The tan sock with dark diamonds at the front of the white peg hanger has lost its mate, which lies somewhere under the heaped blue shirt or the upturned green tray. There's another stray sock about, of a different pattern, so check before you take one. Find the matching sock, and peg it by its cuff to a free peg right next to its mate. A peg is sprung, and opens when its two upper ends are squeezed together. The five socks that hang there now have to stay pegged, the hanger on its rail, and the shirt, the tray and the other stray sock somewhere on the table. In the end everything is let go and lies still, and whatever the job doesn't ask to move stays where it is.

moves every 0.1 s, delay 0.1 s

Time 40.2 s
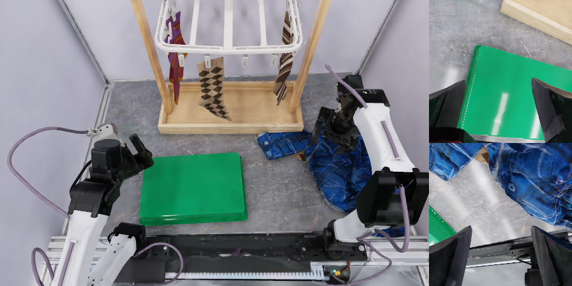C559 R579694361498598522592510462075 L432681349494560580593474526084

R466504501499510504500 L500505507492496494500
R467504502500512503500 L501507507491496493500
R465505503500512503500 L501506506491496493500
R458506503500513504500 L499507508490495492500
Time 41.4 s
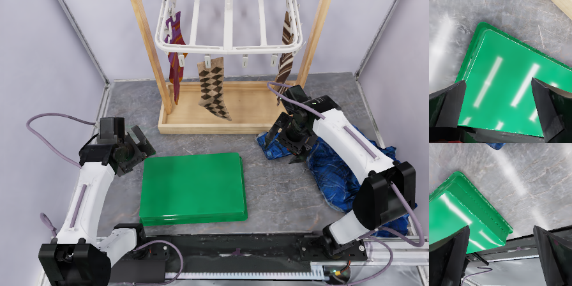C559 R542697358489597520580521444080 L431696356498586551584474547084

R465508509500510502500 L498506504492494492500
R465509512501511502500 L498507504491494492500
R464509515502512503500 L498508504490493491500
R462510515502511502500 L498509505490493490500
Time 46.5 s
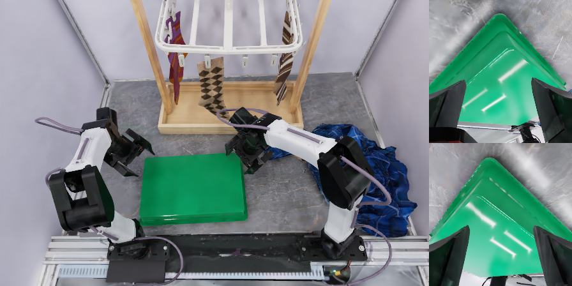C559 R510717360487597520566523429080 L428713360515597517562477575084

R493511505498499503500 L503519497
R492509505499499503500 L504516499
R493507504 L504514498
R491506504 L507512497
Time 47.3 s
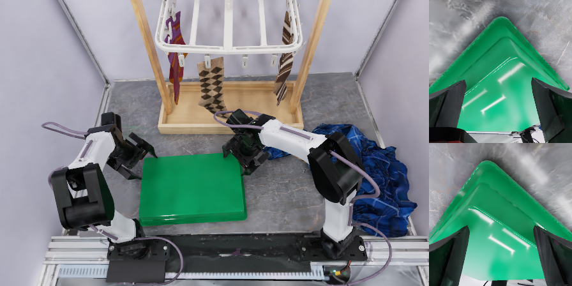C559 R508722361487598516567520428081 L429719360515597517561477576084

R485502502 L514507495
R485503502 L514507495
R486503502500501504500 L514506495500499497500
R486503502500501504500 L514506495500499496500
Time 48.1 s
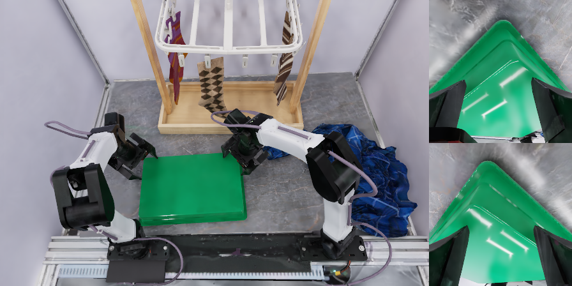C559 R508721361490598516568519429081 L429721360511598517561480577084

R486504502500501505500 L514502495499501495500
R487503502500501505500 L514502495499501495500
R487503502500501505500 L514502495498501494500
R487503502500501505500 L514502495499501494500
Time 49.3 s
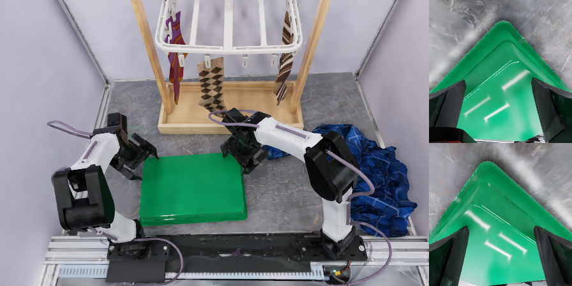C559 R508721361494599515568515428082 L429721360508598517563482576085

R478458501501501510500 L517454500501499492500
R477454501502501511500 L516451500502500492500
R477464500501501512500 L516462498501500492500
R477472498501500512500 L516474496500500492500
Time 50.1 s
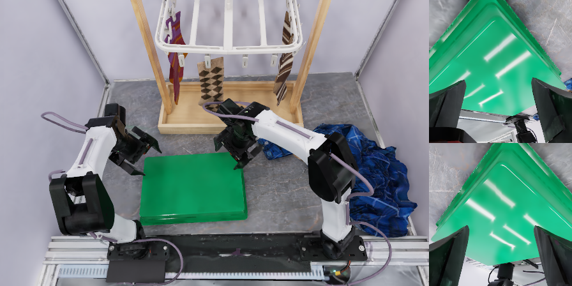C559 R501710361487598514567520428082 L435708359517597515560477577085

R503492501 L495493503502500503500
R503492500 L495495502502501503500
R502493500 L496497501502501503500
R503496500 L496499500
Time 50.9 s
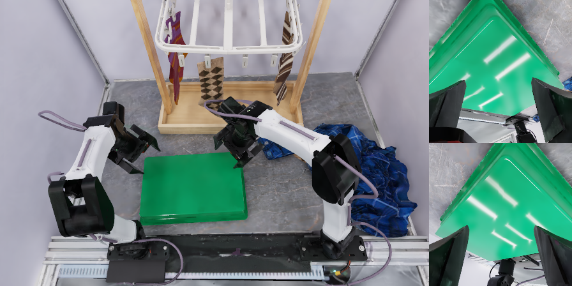C559 R501707361484597516566523429082 L435706359516597517560477576085

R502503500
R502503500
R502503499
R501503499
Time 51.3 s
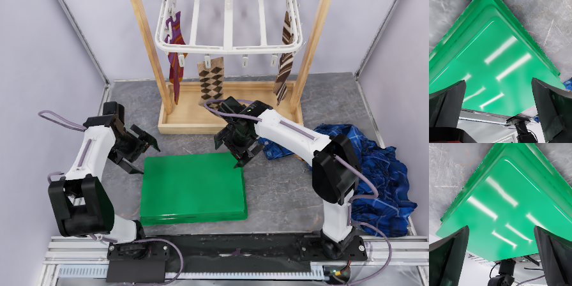C559 R501707361485597516566522428082 L434706359515597517561477576085

R501503499
R501503499
R501503500
R500503500
R500503500
R500503500
R501503500
R501503500
R509510495501497501500 L492509494500502498500
R518517491502494502500 L483517488502505497500
R523523488503493503500 L480523485502507497500
R518516491505493506500 L480523486504508496500
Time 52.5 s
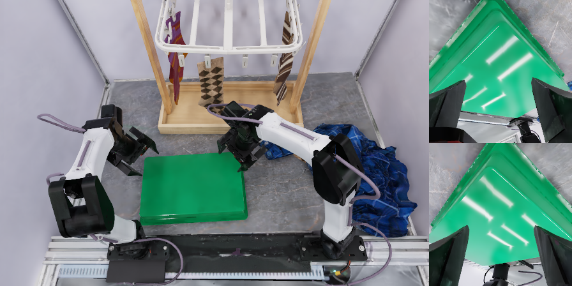C559 R506713358487598513568518429082 L431709357516597516562477575085

R505509499507494508500 L490520494505508497500
R496509503507495508500 L496521499505507497500
R492511505506496507500 L501520502504505498500
R491514504505498506500 L503520504503503498500
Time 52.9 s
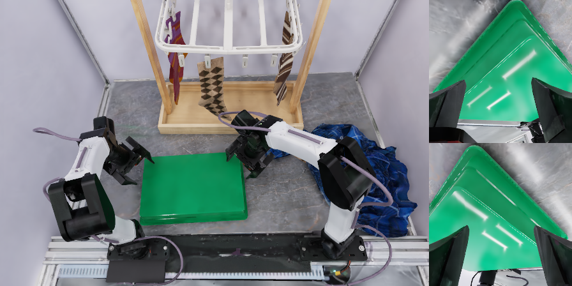C559 R511719356484598514571521433082 L427717354518597517566475571085

R488509504504499505500 L506515504502501498500
R486506503503499504500 L509511503
R482502502502499505500 L514507502500500496500
R479502500501500505500 L519504502500500494500
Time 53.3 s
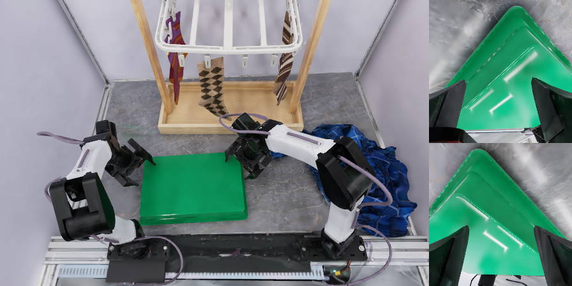C559 R510721357482597517571525434082 L428720354518596519567474569085

R474501499500500507500 L523503501499499492500
R470499499500500509500 L526501500499499490500
R468497500500500511500 L527500500499498489500
R464496501500501512500 L530500500499498487500
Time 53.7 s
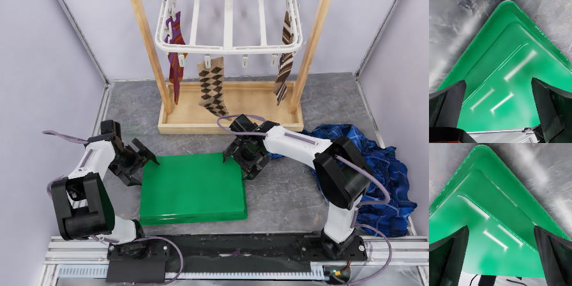C559 R508722357481597517571526435082 L431721355519596520568472568085

R463496501500501513500 L532499500499498486500
R463496501500501513500 L531499500499498485500
R463496501500501513500 L531499500499498485500
R463491501500501512500 L531494500499497484500
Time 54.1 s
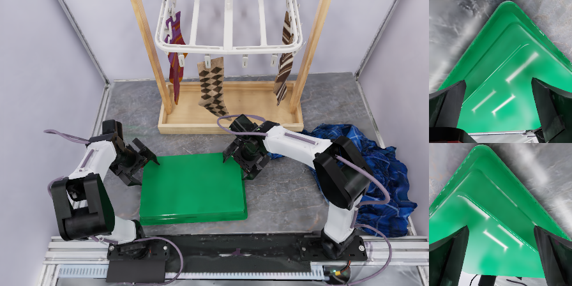C559 R508722357481597517571526435082 L431721355517596520569474568085

R463487501500501512500 L531489500499497484500
R463483501500501513500 L531485500499498484500
R464478501500501513500 L531481500499498484500
R464479501501501514500 L531481500499498484500
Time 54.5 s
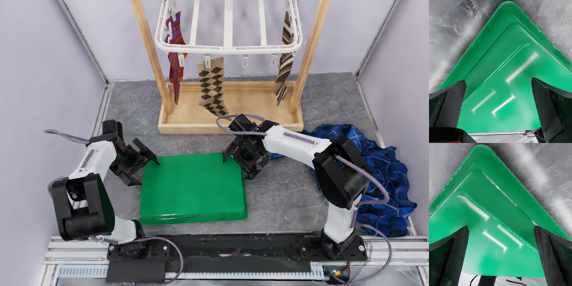C559 R508722357482597517572525435082 L431721355517597520569474568085

R463479501501501514500 L530481501499498484500
R462479502501500515500 L529481501500498484500
R462480502501500515500 L529481501500497484500
R462480502501500515500 L529481501500498484500
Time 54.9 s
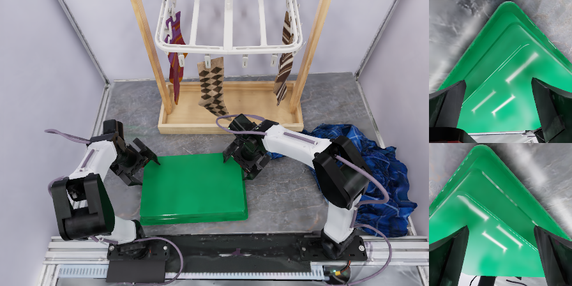C559 R508722357483597516572524434082 L431721355517597520569474568085

R461480502502500515500 L529481501500498484500
R461480502502500515500 L529482501500498484500
R461480502502500515500 L529482501500498484500
R457479502502500517500 L534481502500498483500
R452478502501500518500 L538480502500498481500
R449476502501500520500 L542478502500498480500
R445474502501500521500 L545476502500498478500
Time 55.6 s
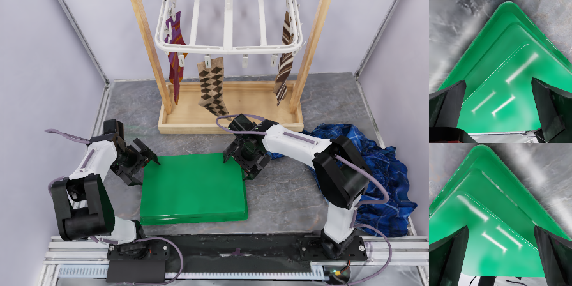C559 R508722357483597516572523434082 L431721355517597520569474568085

R444469501502500522500 L544471502500497478500
R444465501502500522500 L544466502500497477500
R443460501502500523500 L543462502499497477500
R443456501501500523500 L542459502499497477500
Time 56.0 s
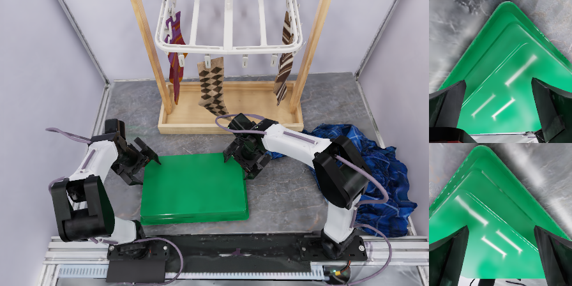C559 R509721357485598516572522434082 L432719355516597520569474568085

R442453502502500524500 L542460500499497477500
R442455503503500525500 L542466497498498477500
R442454505503500525500 L542467495498498477500
R441457505504500526500 L542471495497499477500
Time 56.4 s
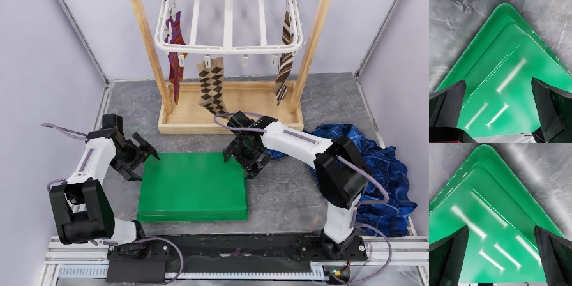C559 R509719355487598514572519433083 L432714357516596522568473568085

R441457506504500526500 L541473496498499477500
R441461507505500526500 L541475497498499477500
R441461507505500526500 L541477496498499477500
R440461507505500527500 L541477497498499477500
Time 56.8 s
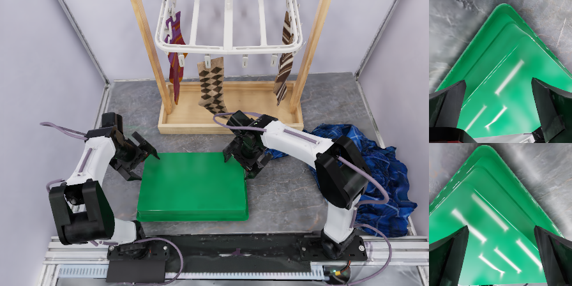C559 R510718355488598513572518433083 L432713356516596521568474568085

R440461508505500527500 L541477497498499477500
R440461508505500527500 L541477497499499477500
R440461508505500527500 L541477497499499477500
R445455510505500528500 L546473498499499477500
R449449511505500529500 L550470498498499477500
R449449511505500529500 L550470498498499477500
R446449513506500530500 L546472498498498477500
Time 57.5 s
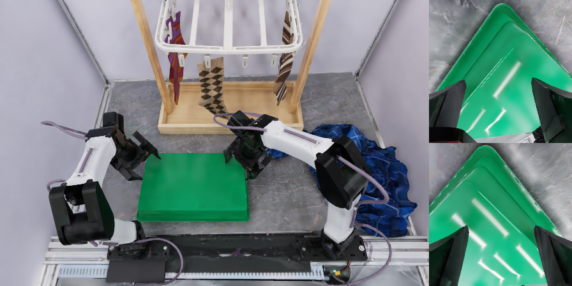C559 R511718354490599511572515432083 L434712357517596521569473567085

R441448513508499531500 L542476496498497477500
R439448512508499532500 L540477495497497478500
R439448513508499532500 L540478495497498478500
R439448513508499532500 L540478495497498478500
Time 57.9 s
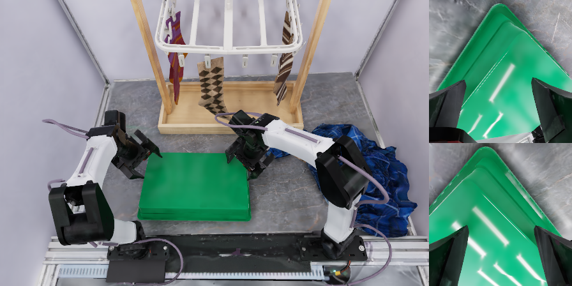C559 R512718354491599511572514432083 L435711357517596522569473567085

R439448513508499532500 L540478496497498478500
R439448513508499532500 L540478495497498478500
R439448513508499532500 L540478495497498478500
R439448513508499532500 L540478495497498478500
R439448513508499532500 L540478496497498478500
R439448513508499532500 L540478496497498478500
R439448513508499532500 L540478496497498478500
R500500500500500500500 L500500500500500500500
hold
R498499500
R496498499 L503499499
R496498499 L503499499
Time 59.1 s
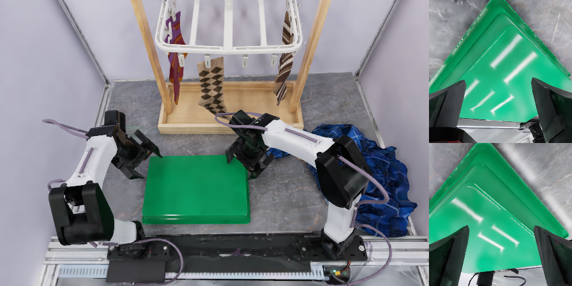C559 R512718354490599510572514432082 L435711357517596522569473567085

R496498499 L503499499
R499497499498499508500 L500500497494502493500
R502495498496498513500 L497501496489505487500
R505496498495498518500 L494504496485507483500
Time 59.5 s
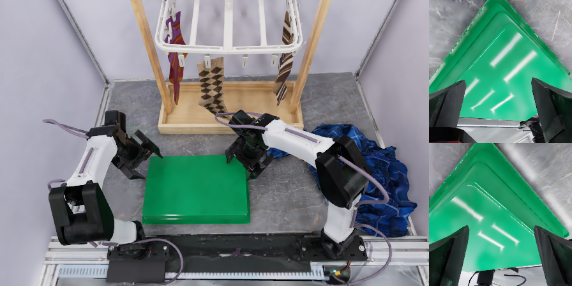C559 R512718354488599509572515432082 L435711356519596520569472567085

R507494498495497520500 L492504497484509481500
R501495498497497520500 L496508496487509483500
R496498498498496518500 L501511494489509484500
R493504497498496516500 L503516494491508486500
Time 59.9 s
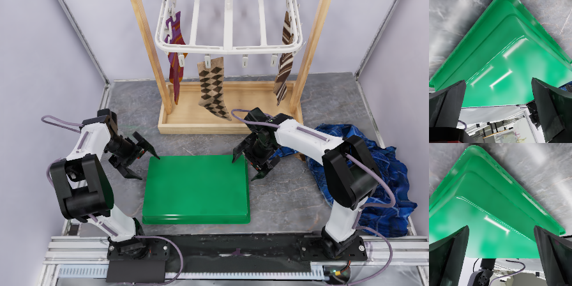C559 R515719354474597503568520430082 L433715356534594504568473568085

R493507498499496515500 L503519496492507487500
R489504499500497511500 L506512500496505491500
R485501500500498508500 L510504502499503494500
R478494502501498509500 L515495502500500493500
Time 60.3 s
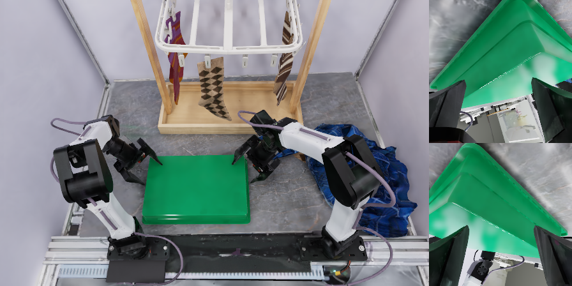C559 R514721353464593500567526431082 L434721354543590493569472567085

R474491503502498510500 L519492502500499491500
R470487504502498512500 L522489499498497489500
R469484506502499514500 L523487498497496487500
R467479507502499516500 L526484497496495486500
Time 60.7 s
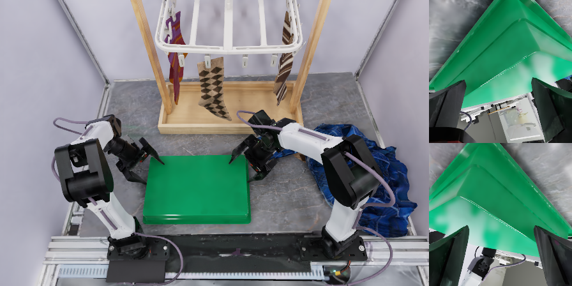C559 R512721354461592501567529432082 L436721354545589493569470566085

R463475507503499518500 L529480496495495484500
R462468507503499518500 L529474496495494484500
R462460507503499519500 L529467495494494483500
R464454507502499519500 L531460496494494483500
R466447507502499519500 L532453497494494483500
R472444507502499519500 L537450498495494483500
R478443508503499519500 L542450496494494483500
R490445509503499518500 L553455496493494482500
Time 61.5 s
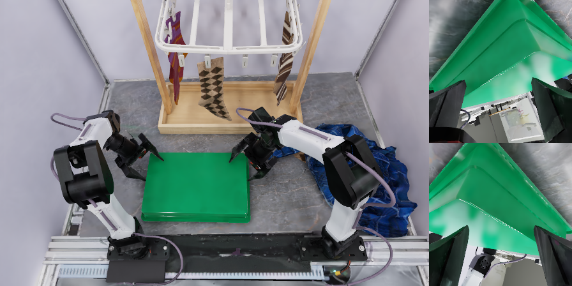C559 R512718354462593499568527431082 L437716356544589495570469564085

R498445511504499518500 L560459497492494482500
R507449511504498518500 L568464498493494480500
R511453509504498517500 L572467500493494479500
R502457507503497518500 L562469502494493480500
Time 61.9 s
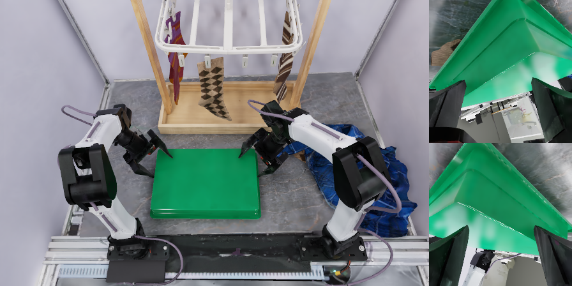C559 R522713356464593499567525430082 L446712356544589493572470563085

R502458504503497517500 L563471504496492479500
R504459504502497516500 L564471507497492479500
R503460503502497516500 L563471507497493479500
R507459503502498516500 L567471506497494478500
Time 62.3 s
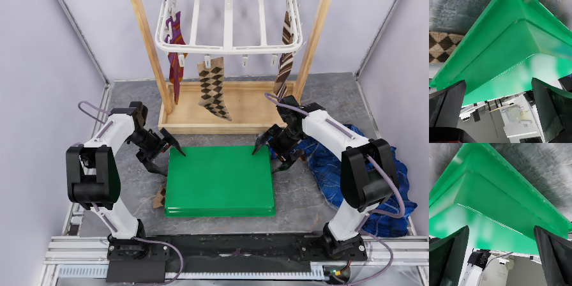C559 R533711357466594498567523429082 L458711357546588492571469563085

R509460502502498515500 L569470506497495477500
R505462501502498515500 L565471506497495477500
R508462501502498514500 L568470506497496477500
R510464500502498513500 L571470507497496476500
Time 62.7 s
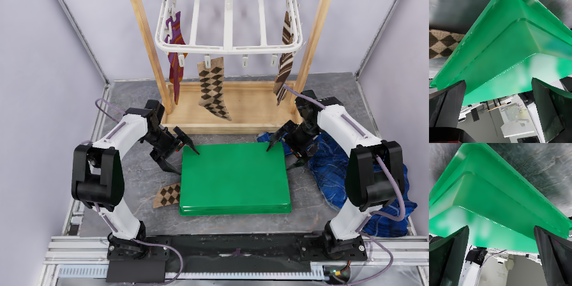C559 R545708358467594498567522429082 L469710358548587493570466563085

R507466499502499513500 L568470507497497476500
R510467498501500512500 L571470508497497476500
R511468496500500511500 L573469508497498475500
R507469496500500511500 L569468509498498476500
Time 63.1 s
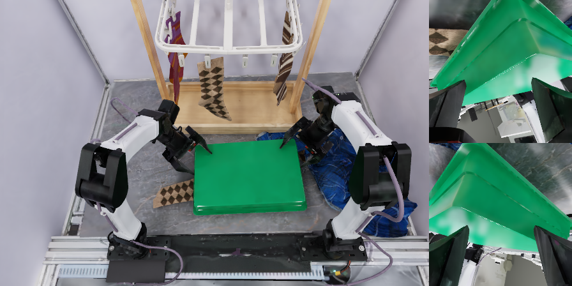C559 R556705359468595498568521430082 L481710358551586493569464563085

R510470495500500511500 L573465510499499475500
R511472494499500510500 L575463512500499475500
R501475493498500511500 L564462513500499476500
R494478493497500511500 L557462512500499476500
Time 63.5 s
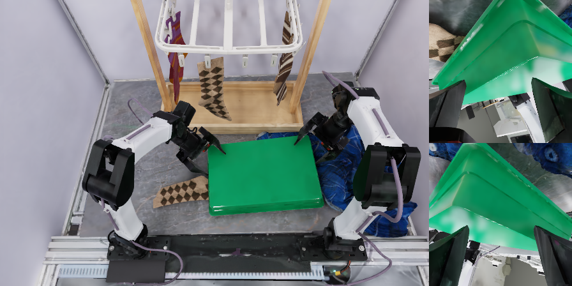C559 R566702360471596501568521430082 L491711358553584493568463564085

R496480491496500512500 L559461511500499476500
R505481491495501512500 L569460511501500476500
R502482492495502512500 L565460510501501476500
R492485492495501512500 L555460510501501477500
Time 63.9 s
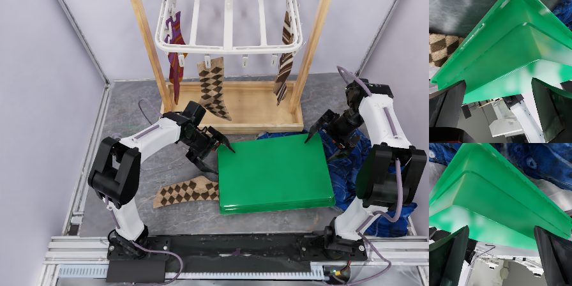C559 R576698360473596502569521431082 L501711358556583493566461565085

R489487491494500512500 L553461510501501477500
R496487490494501512500 L560460511502501477500
R502490491494502512500 L566463511503502477500
R503493491494502511500 L566466509503502477500
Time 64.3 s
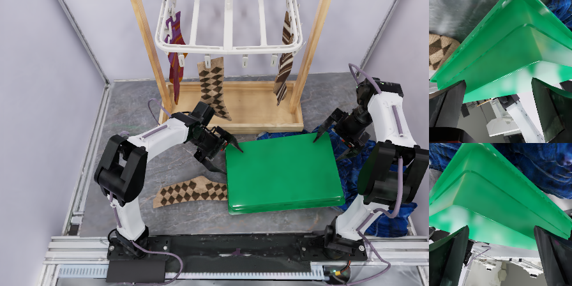C559 R582698360475597502570520432082 L508711358557582493564460565085

R494498491494501512500 L557470510503501477500
R487500492494501512500 L551472512503501478500
R481502492495502512500 L544474513504501478500
R477505493495502512500 L540476512504501478500
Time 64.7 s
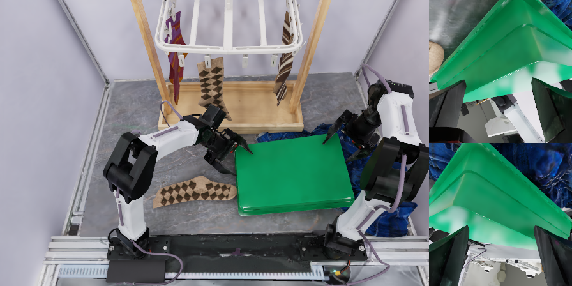C559 R589700360477597501571518432082 L515714358559580493564459565085

R475508493495503512500 L536478510504501479500
R474509491494503513500 L533480507503501481500
R473507491494503514500 L531482505502502482500
R472504491494503514500 L531480505502502483500
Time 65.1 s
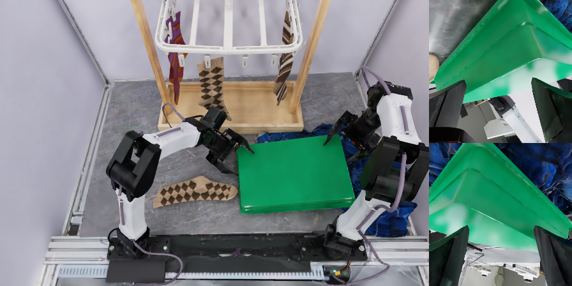C559 R591703360479598502572517433082 L516716360561579494562457565085

R473503492494503514500 L529481505502502484500
R474503491494503513500 L527482504501502485500
R475504491494503513500 L526484504501501486500
R476505492494503512500 L525486503501501487500
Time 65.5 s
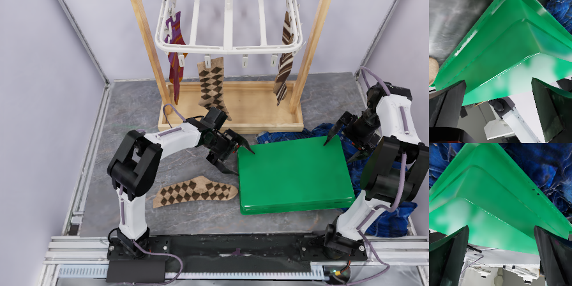C559 R591703361480598503572517433082 L517717360561579495562457565085

R476505491494503512500 L524487503501501487500
R476504491494503512500 L524487503501501487500
R476504491494503512500 L524487503501501487500
R475504491494503512500 L524486503501501487500
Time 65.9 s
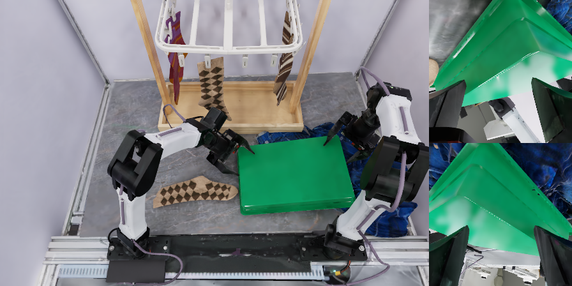C559 R591704361480598503572517433082 L517718360561579495562457565085

R475503491494503512500 L524486503501502487500
R475503491493503512500 L524486503501502487500
R475503490493503512500 L524486503501502487500
R476503491494503512500 L524486503501502487500
R475503491494503512500 L524486503501502487500
R483502493495502510500 L515487502501501490500
R490501495497501507500 L507487501500501493500
R496498496499500505500 L498487500500501495500
R502495498500499503500 L490486498499501497500
R500485498502494503500 L478471493500503498500
R499475498504490502500 L467457487500506498500
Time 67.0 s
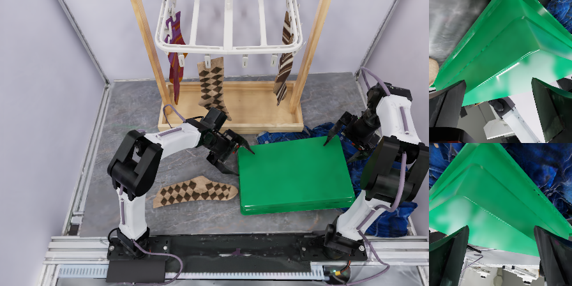C559 R591704360479598503573518434082 L516717360561579494562457565085

R494469500506487502500 L458452488504506499500
R488468499507485503500 L456456489507507500500
R485473496506486503500 L463468489507507501500
R475476495507484504500 L462477490511507503500
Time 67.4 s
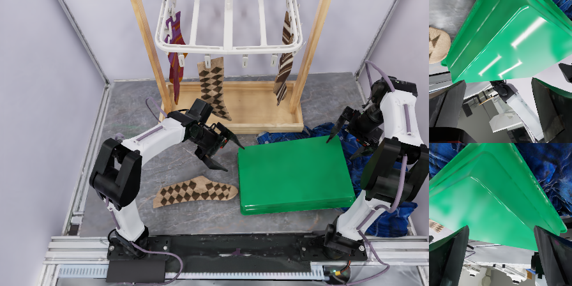C559 R591698361478597505579521442082 L506704358562578496564453561085

R466478495509482503500 L459482493515506504500
R468480497509484503500 L463487496515505504500
R463486497510483503500 L460487499518504505500
R459492496509482504500 L459488502520504505500
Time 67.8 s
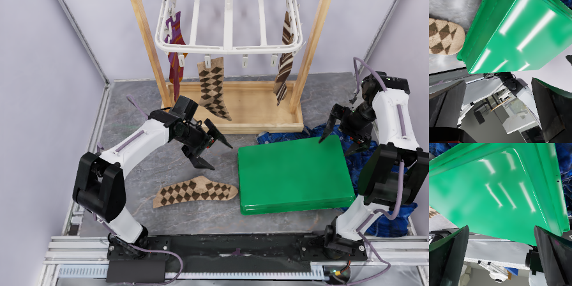C559 R585694361476597507586524455082 L497697356561579502567447553085

R462497495507484504500 L463493501517504506500
R457500496508482504493 L460490502518503506500
R456501498509482504493 L460488503520504506500
R462501499509485504495 L463493502517503506500
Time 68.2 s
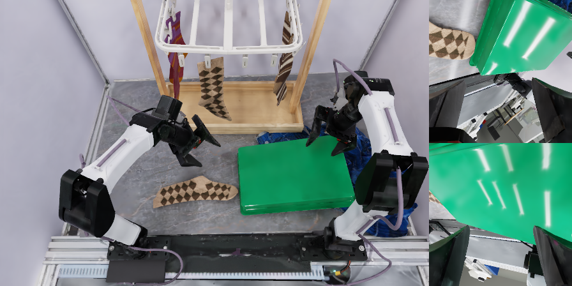C559 R572692359473596508592528474078 L486691356559579516569440539085

R458500500510483504500 L460491502519504506500
R457499500511483505500 L460489502520504506500
R462500500510485504500 L464493502517504506500
R458500500510483505493 L463490502519504506500
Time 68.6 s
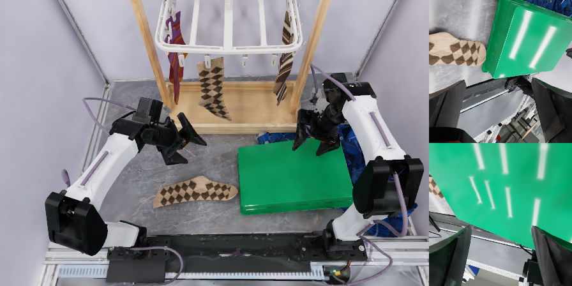C559 R560693358470595509595531493076 L475687357557577529572436527085

R457500500510482505493 L463489503520505506500
R462500501509485504495 L466492502517504506500
R458500499510483505500 L467489503518505505500
R456500500510482505500 L469487502519507505500
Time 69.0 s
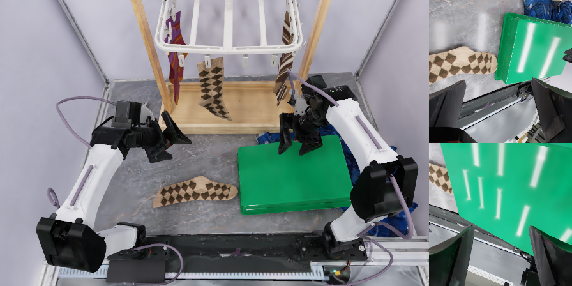C559 R548693358466594510594532511069 L464682358554573543575436515085

R462501500509484505500 L474490502517506504500
R458500500510483505494 L475487502518507504500
R457502501510483505494 L476485502520507504500
R461503501509484504495 L479486504518507503500
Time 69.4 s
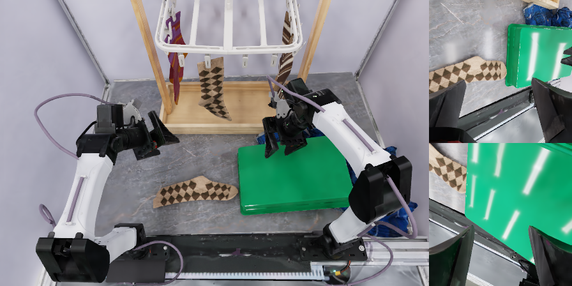C559 R537693357462592512590533529066 L455678358552567553578438502085

R457505500508483504500 L479485505520507504500
R456507501508482504500 L481482507521508504500
R459507502508484503500 L483484508520507503500
R455506501510483504495 L483481510522507503500
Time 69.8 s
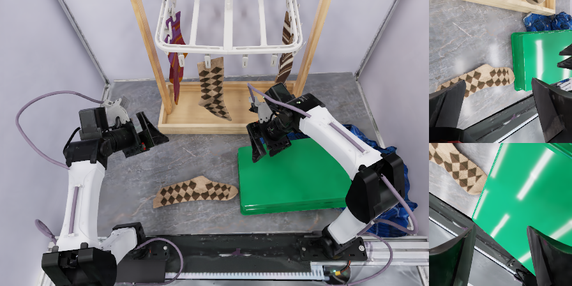C559 R527694355459591511584532544063 L449674358552561560580440492085

R453503502511483505495 L484480510523507504500
R455502504511484505500 L486480510522507504500
R453503503511484505500 L487478511523507504500
R451502504512483505500 L488477512523507504500
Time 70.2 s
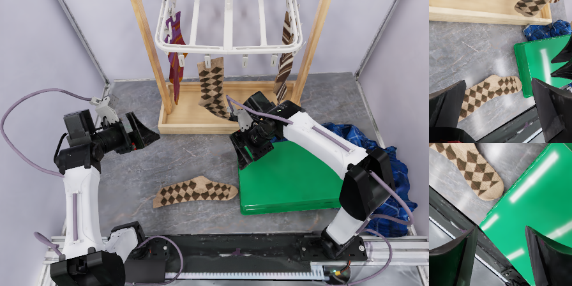C559 R515698352456590507574531560059 L443669360552551569581445480085

R452499505512484505500 L488479512522506504500
R449499504513483506500 L488477513523506504500
R448500503513483506500 L489476513524506505500
R451500503512484506500 L490476512523506505500
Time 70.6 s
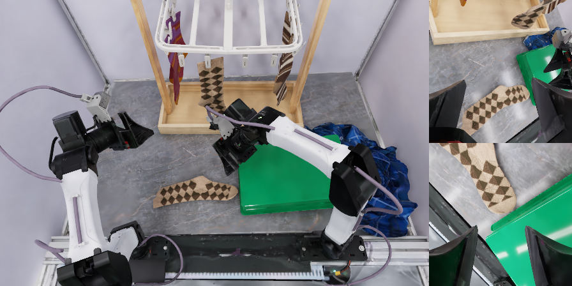C559 R501701349454589505561527575059 L439663362553539576582452467085

R449500502512483506495 L490475512524506505500
R448499502512482507495 L490474512524506505500
R450499502512483507500 L490475512523505505500
R448499500512482507500 L490474511523505505500
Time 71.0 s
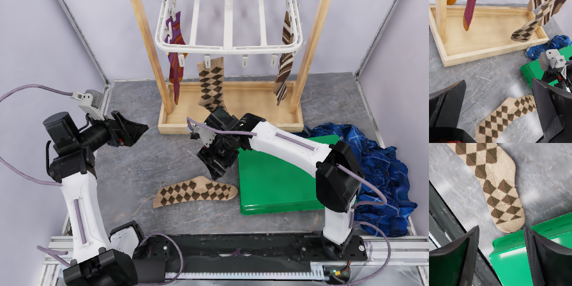C559 R488704347451587503546523586055 L436658365554526580582462457085

R447500499512482507500 L489473511524505505500
R449499500511483506500 L489474510523505505500
R448500499511483506500 L489473510523504505500
R447500498511482506500 L489472510523505505500
